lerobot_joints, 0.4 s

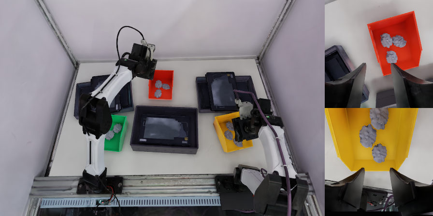R joints -11 59 43 -55 -9 -23, 187 -333 95, 36 8 -93, 23 -97 0, 51. L joints -23 123 112 -37 -2 -2, 512 98 156, 64 -23 -74, -34 -94 0, 49. Camera -174 -1 953, 52 3 -85, -1 -100 -3
{"right_j1.pos": -11.4, "right_j2.pos": 59.0, "right_j3.pos": 43.0, "right_j4.pos": -54.5, "right_j5.pos": -9.0, "right_j6.pos": -23.2, "right_grip.pos": 59, "left_j1.pos": -22.9, "left_j2.pos": 122.9, "left_j3.pos": 112.3, "left_j4.pos": -37.2, "left_j5.pos": -2.5, "left_j6.pos": -2.1, "left_grip.pos": 57}

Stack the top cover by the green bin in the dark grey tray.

{"right_j1.pos": -11.4, "right_j2.pos": 59.0, "right_j3.pos": 43.0, "right_j4.pos": -54.5, "right_j5.pos": -9.0, "right_j6.pos": -23.2, "right_grip.pos": 60, "left_j1.pos": -8.8, "left_j2.pos": 126.6, "left_j3.pos": 123.0, "left_j4.pos": -64.8, "left_j5.pos": -3.6, "left_j6.pos": -8.9, "left_grip.pos": 52}
